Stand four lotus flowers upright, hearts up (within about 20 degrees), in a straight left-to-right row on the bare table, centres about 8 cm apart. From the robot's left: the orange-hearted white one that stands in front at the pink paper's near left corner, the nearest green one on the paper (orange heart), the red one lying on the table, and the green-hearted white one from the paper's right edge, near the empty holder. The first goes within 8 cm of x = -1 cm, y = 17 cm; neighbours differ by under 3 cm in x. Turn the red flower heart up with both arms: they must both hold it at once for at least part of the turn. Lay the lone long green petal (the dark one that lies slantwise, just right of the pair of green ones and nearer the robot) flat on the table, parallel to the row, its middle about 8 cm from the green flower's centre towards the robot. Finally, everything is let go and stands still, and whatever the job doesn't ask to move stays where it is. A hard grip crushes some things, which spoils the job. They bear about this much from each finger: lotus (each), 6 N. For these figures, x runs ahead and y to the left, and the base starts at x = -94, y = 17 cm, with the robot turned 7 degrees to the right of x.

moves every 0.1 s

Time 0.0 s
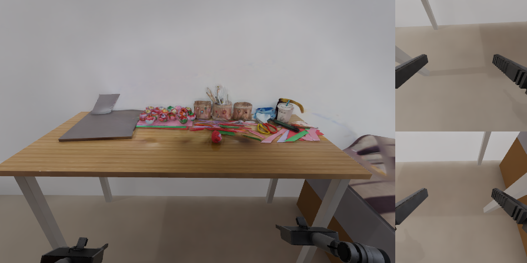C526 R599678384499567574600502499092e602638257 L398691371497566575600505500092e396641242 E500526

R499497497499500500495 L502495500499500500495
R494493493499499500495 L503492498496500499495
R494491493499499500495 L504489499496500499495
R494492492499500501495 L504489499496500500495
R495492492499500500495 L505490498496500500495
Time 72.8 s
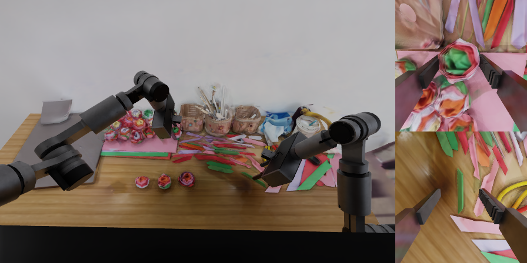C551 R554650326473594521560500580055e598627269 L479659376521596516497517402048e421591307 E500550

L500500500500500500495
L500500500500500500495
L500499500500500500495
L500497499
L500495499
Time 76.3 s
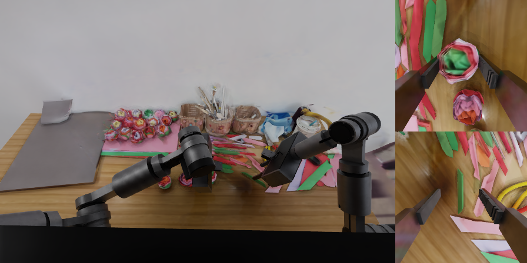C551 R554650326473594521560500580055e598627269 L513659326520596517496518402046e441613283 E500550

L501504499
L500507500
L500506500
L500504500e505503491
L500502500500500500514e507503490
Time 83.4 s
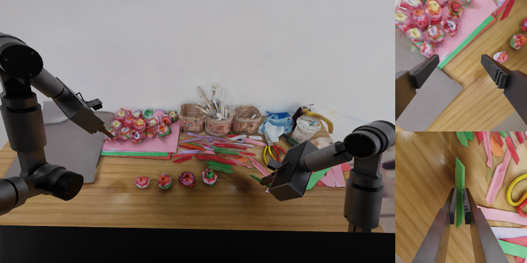C551 R555647315472594520559500581009e599629265 L428619346518596520572501431059e408605300 E500550

hold
hold
hold
R493500501500499500500e495499502
R473501503499495502500e484498506
R447502503498488504500e470496510
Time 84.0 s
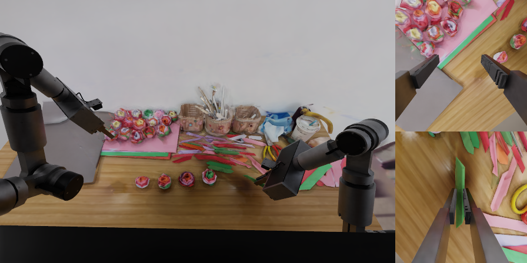C551 R547647316469593517554503584009e594628267 L428619346518596520572501430059e408605300 E500550

R427503501497483505500e459493512
R411502496497480504500e449488513
R403501488499477503500e444484511
R402500480501475501500e443481508
R408501474502476499500e445478505
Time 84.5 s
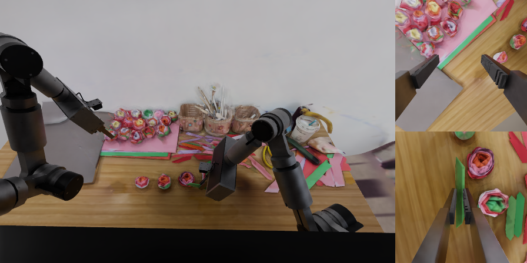C551 R499649311461592500516507598009e568621273 L428619346518596520572501431059e408605300 E500550

R419501471504478498500e451477501
R436502472505481497500e459479498
R454502478505486497500e469483497
R474501487503492498500e482489497
R490500495501497499500e493495499
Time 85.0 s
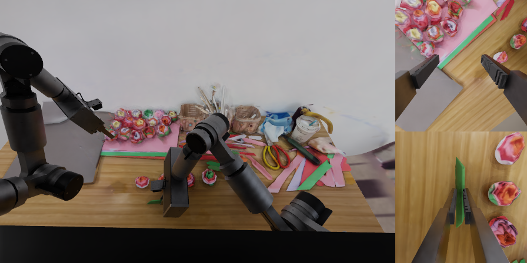C551 R473650300466594496490500600009e551613272 L427619346518596520572501431059e408605300 E500550

R498499499
hold
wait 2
R500506500
R500512500
R501514500
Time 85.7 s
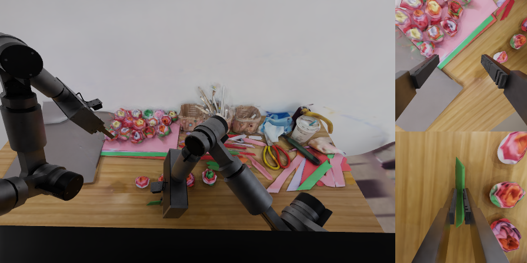C551 R473653300466594497490500600009e551614272 L427619346518596520572501431059e408605300 E500550

R501513501500499500500
R500514500
R500513500
R500512500
R500508500
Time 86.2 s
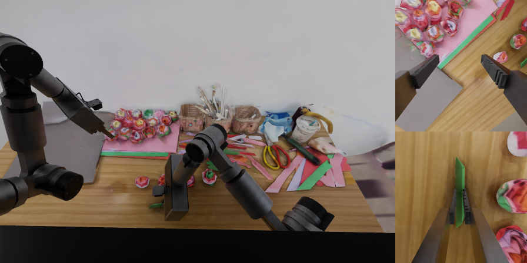C551 R473660301466594496489500599009e553616270 L427619346518596520572501431059e408605300 E500550

R500503500
hold
R500504500
R500508500
R501505500
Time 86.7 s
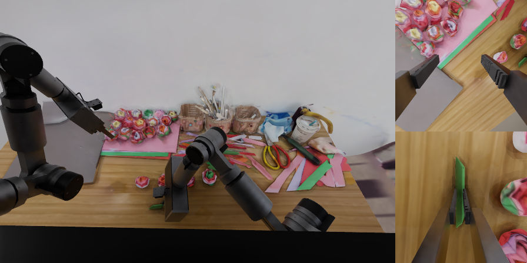C551 R473662301466594496489500599009e553617269 L427619346518596520572501431059e408605300 E500550

R500502500
R500502500
R500501500500500501531
R500500500500500500531
R500494499500500500521
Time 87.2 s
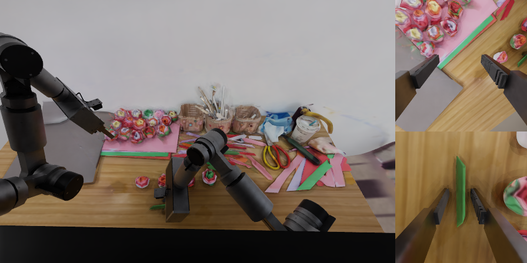C551 R473663301466594496489500599035e554617269 L427619346518596520572501431059e408605300 E500550

R500488499500500500508e501496507
R500486500e500494509
R500486501
R500485500
R500489500
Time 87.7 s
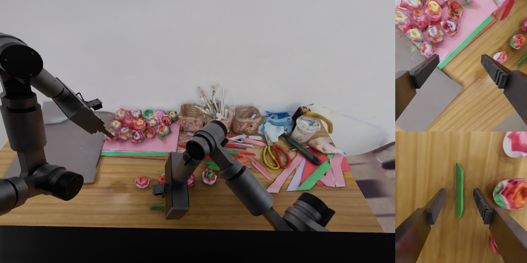C551 R474657301466594497489500599040e554615272 L427619346518596520572501431059e408605300 E500550

R500495500
hold
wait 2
R505496503499502500500e503500502
R522485512498506501500e511501507
R544472523497511501500e521502514
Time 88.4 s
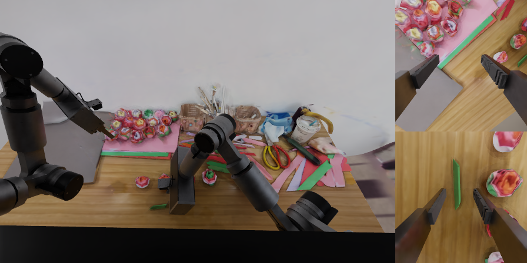C551 R480651304465594497496502600040e557615275 L427619346518596520572501431059e408605300 E500550

R564463530497516500500e529501520
R579457533499519500500e536500522
R589456529500520500500e540499522
R590460521501520499500e539497520
R582467514503518498500e536495517
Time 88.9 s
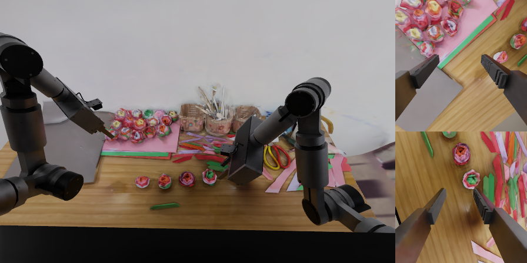C551 R523630317466594508530503595040e575615284 L428619346518596520572501431059e408605300 E500550

R565475507503515498500e529495512
R540486503502509499500e517497507
R515495501501503499500e507499502
R503499500
hold
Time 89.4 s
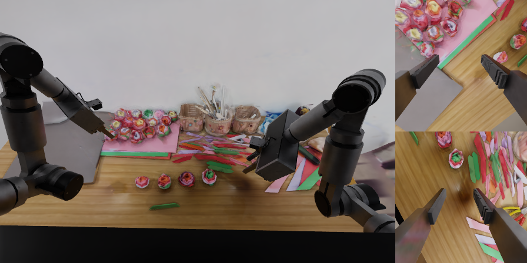C551 R537625318469594514541500591040e582614287 L428619346518596520572501431059e408605300 E500550

hold
hold
hold
hold
hold
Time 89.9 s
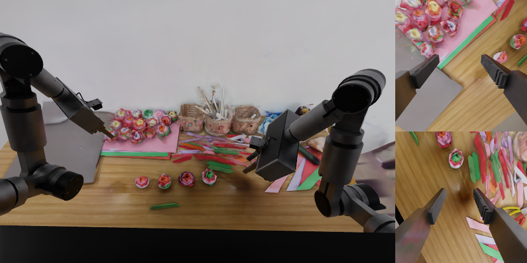C551 R537625318469594514541500591040e582614287 L428619346518596520572501431059e408605300 E500550

hold
hold
hold
hold
hold
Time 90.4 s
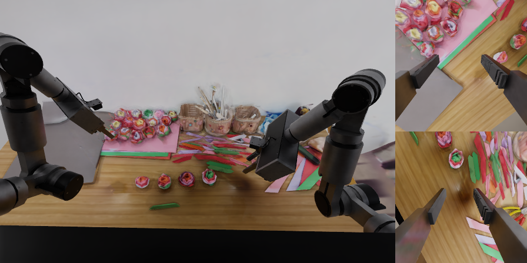C551 R537625318469594514541500591040e582614287 L428619346518596520572501431059e408605300 E500550

done
